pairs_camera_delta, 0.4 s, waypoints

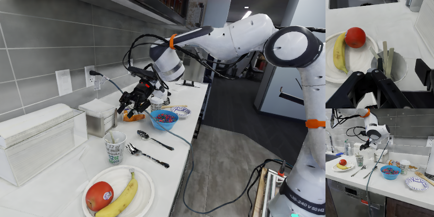R -155 20 635, -51 74 -45, -84 -30 46, 53. Camera 491, 11 -91 -40

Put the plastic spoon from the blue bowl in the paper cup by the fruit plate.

position x=+6 y=-5 z=-3 rotation rx=-0.1 ry=+0.3 rz=+0.1 grip=+35
